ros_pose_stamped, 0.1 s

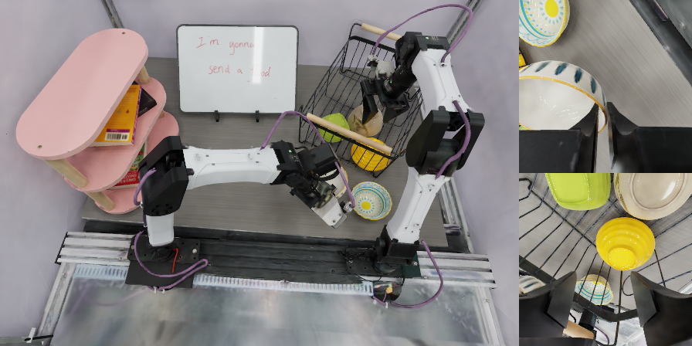R 391 -285 170, 11 24 -96, 28 -94 -20, 68. L 148 -108 123, -5 -50 -86, -67 66 -34, 6. Camera -187 28 887, 46 2 -89, 6 -100 0
right_pose: {position: {x: 0.3909, y: -0.2847, z: 0.1701}, orientation: {x: -0.981, y: -0.137, z: -0.072, w: 0.114}}
right_gripper: {position: 0.0683}
left_pose: {position: {x: 0.1482, y: -0.1082, z: 0.1229}, orientation: {x: 0.343, y: -0.902, z: 0.234, w: 0.118}}
left_gripper: {position: 0.0060}

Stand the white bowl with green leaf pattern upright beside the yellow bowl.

right_pose: {position: {x: 0.3767, y: -0.3045, z: 0.1396}, orientation: {x: -0.981, y: -0.192, z: 0.010, w: 0.015}}
left_pose: {position: {x: 0.1381, y: -0.0989, z: 0.0983}, orientation: {x: 0.325, y: -0.936, z: 0.123, w: 0.060}}
left_gripper: {position: 0.0000}
